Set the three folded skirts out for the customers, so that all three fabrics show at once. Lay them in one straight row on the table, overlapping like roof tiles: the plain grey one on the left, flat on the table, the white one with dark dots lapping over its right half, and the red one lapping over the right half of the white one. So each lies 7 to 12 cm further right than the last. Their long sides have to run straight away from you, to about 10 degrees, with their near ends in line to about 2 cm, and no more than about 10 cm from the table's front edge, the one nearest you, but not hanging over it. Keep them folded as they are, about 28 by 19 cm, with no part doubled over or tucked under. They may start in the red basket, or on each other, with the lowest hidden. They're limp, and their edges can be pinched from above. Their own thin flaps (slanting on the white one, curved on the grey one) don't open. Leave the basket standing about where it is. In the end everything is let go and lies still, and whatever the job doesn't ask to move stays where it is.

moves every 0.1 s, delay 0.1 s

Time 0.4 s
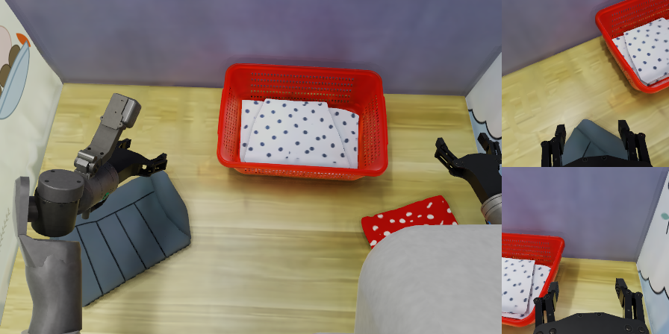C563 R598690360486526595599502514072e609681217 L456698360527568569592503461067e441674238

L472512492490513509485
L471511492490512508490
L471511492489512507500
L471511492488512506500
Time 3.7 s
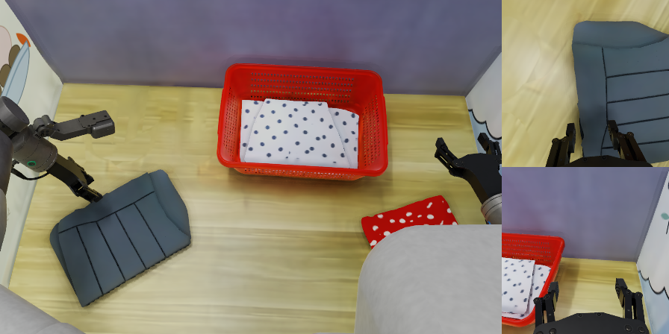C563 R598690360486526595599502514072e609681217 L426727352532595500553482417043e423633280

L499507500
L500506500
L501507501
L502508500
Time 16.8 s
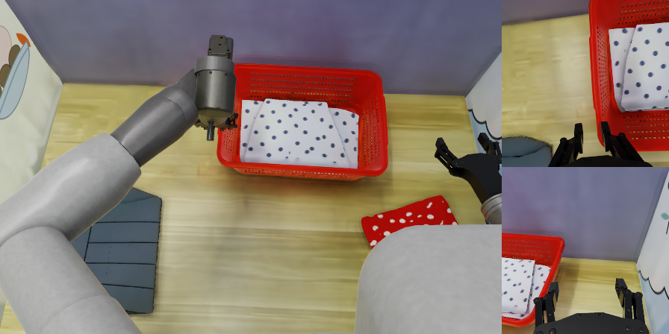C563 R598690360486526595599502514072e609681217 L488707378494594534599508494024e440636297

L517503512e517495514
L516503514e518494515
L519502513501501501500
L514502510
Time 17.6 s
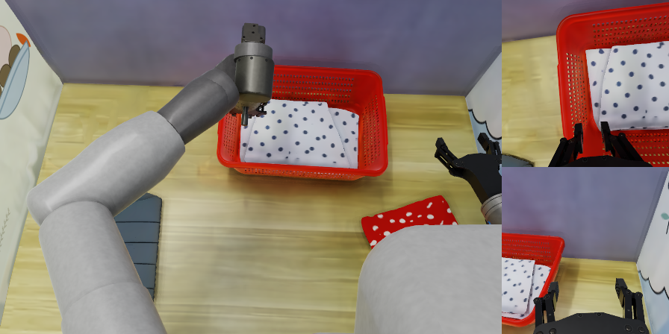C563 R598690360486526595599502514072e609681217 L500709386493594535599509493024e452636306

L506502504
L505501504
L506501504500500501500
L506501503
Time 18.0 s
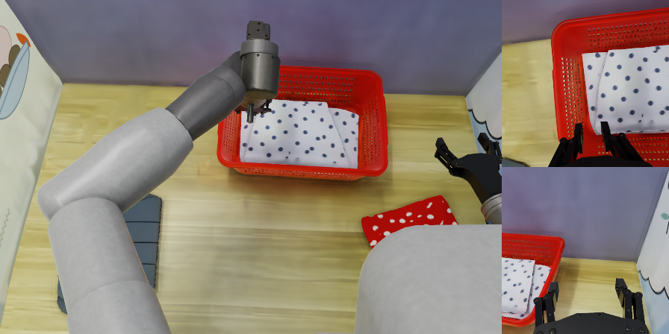C563 R598690360486526595599502514072e609681217 L502709388493594535599509494024e455636307

L503501502
Le501495502
hold
hold
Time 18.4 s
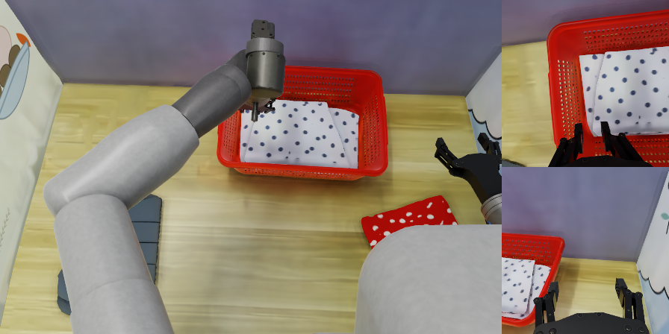C563 R598690360486526595599502514072e609681217 L504709389493594535599510493024e457636308

hold
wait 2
L498514501
L497526504
L497535503499500501500
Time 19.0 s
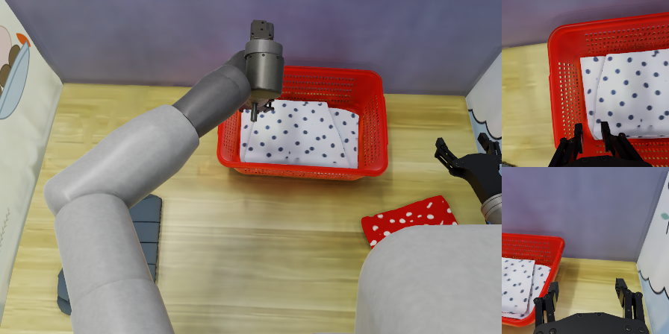C563 R598690360486526595599502514072e609681217 L503712390493593535599510493024e457636308

L498532502
L498526501
L498521501500500501500
L498518501
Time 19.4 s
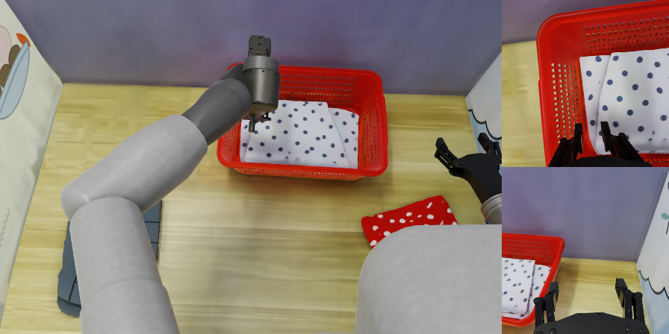C563 R598690360486526595599502514072e609681217 L502723391492593535599511493024e461640308

L500516501
L499513501
L500510500
L499508500
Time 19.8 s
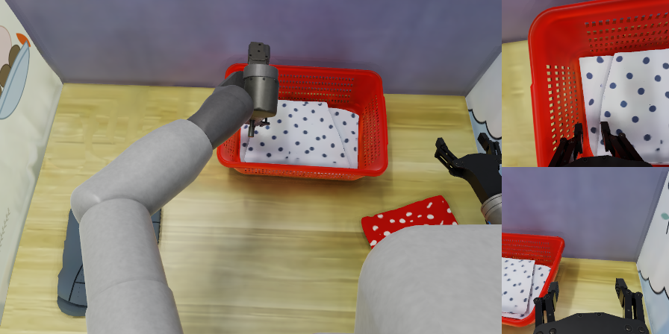C563 R598690360486526595599502514072e609681217 L501728392492593535599511493024e463642308

L500507500
L500507500
L500508500
L500508500499500501500
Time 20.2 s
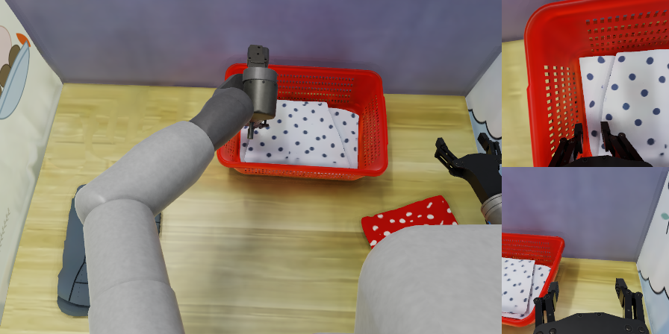C563 R598690360486526595599502514072e609681217 L501731393492593535599511493024e464642308

L500505499
L501502499
L500501499
L500501499e499505498
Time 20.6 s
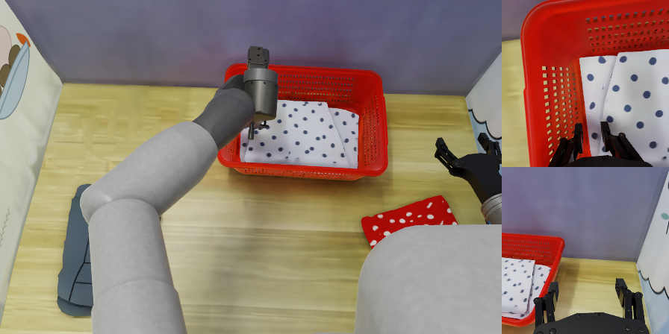C563 R598690360486526595599502514072e609681217 L501732393491593535599512494024e466643309

L501501499e499505498
L502502498
hold
hold
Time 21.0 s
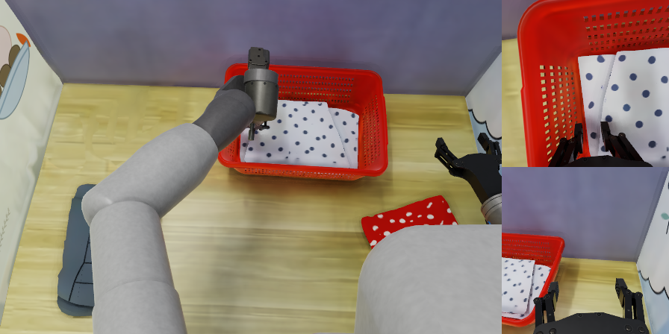C563 R598690360486526595599502514072e609681217 L501732392491593534599512493024e466644308

hold
hold
hold
hold
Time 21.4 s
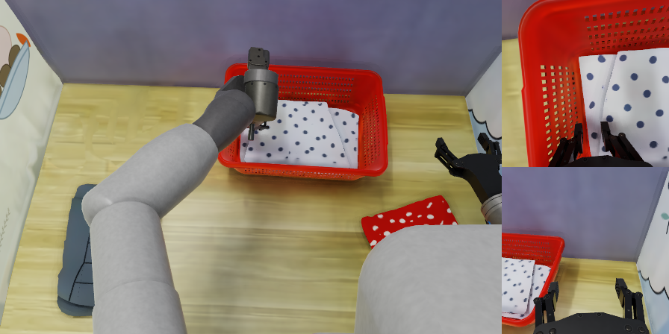C563 R598690360486526595599502514072e609681217 L501732392491593534599512493024e466644308

L500503500
L500506500501500501500
L500509500
L500509499500500502500
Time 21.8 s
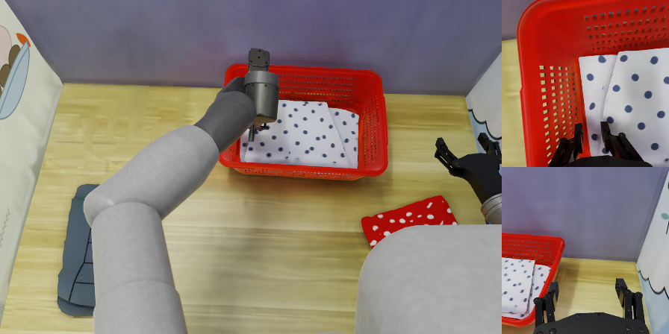C563 R598690360486526595599502514072e609681217 L501734393490593535599513493024e467645308

L500508500
L500507500
L499508500
L499506500500500501500
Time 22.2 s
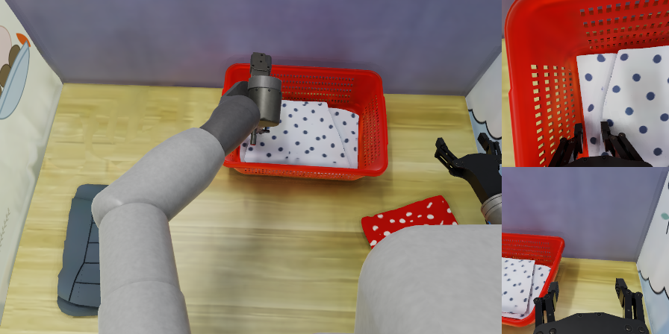C563 R598690360486526595599502514072e609681217 L501736393489593535599514493024e469646308

L499505500
L499505499
L499504499
L499503499
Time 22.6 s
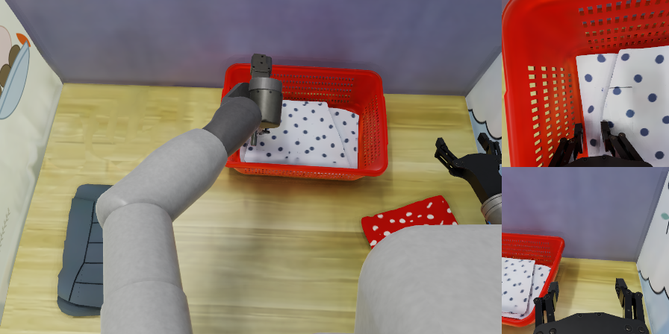C563 R598690360486526595599502514072e609681217 L501737393488593535599515493024e470646308

L499503498
L499503498
L499503498
L499502498
L499502499
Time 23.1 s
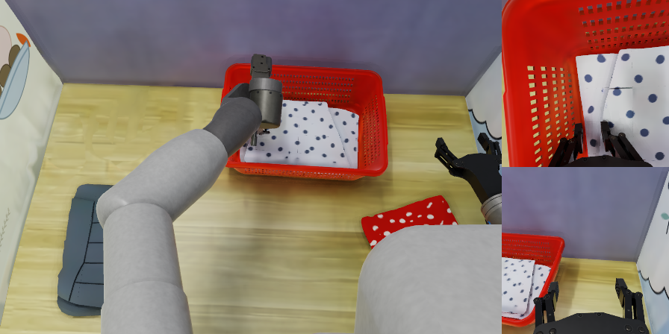C563 R598690360486526595599502514072e609681217 L501738393488593536599515494024e470646308

hold
hold
hold
hold
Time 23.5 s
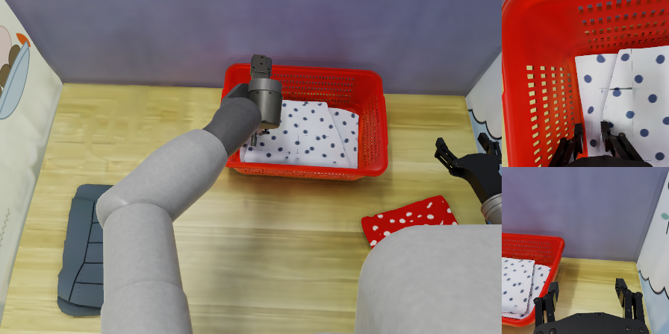C563 R598690360486526595599502514072e609681217 L501738393488593535599515493024e470646308

L499502499
L499504499
L500505499
L499506499
L499506499500500501492
L499507498499500501493
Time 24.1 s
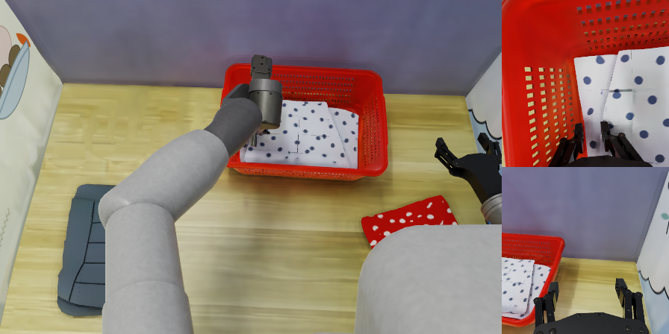C563 R598690360486526595599502514072e609681217 L501738393488593536599515493023e471646308

L498506497499500501480
L496505497499500501484
L496503497499500500493
L498500499
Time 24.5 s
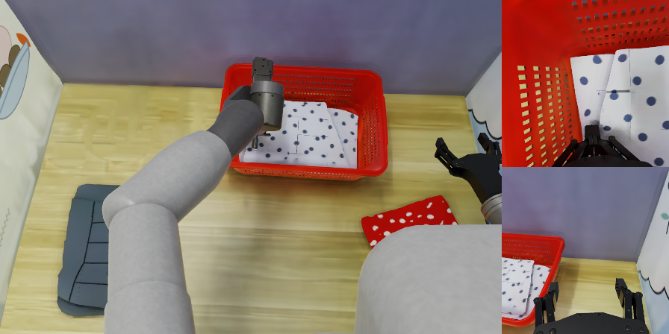C563 R598690360486526595599502514072e609681217 L502740393488593535599515493000e472647308

L498500499
hold
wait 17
L501499500500500496500
L503499500500500492500
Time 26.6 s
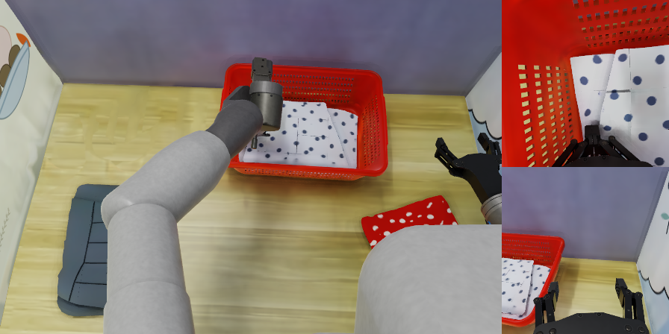C563 R598690360486526595599502514072e609681217 L502740393489593535599515493000e471647308

L505500500500499489500
L507499499499499487500
L508499499499500486500
L507499500499500487500
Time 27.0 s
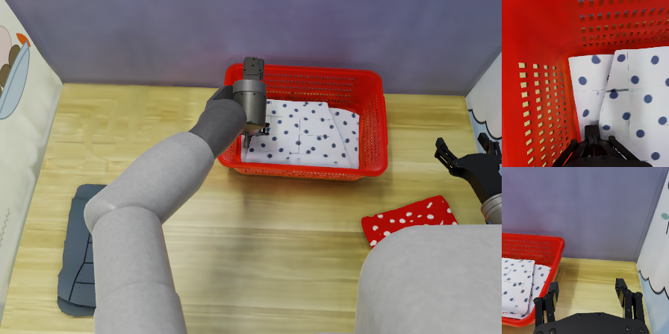C563 R598690360486526595599502514072e609681217 L503740392501594534600502493000e466647307

L506499500500500488500
L505499500500500488500
L503499500500500492500
L501500500499499495500
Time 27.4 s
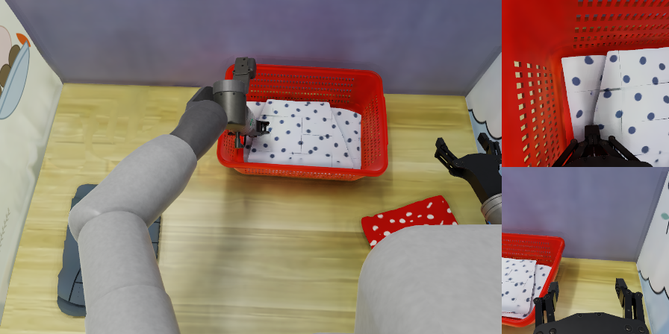C563 R598690360486526595599502514072e609681217 L506740392518593533598484492000e462647306

hold
hold
hold
hold
